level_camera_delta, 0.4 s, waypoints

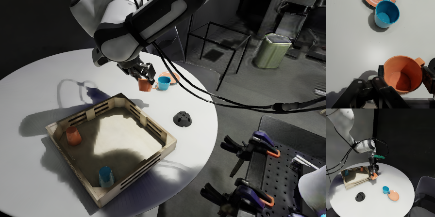R -22 426 607, 47 84 28, 81 -27 -52, 55. Camera 542, 7 68 73, 100 -10 0

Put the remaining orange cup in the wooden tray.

R457518385447482538460
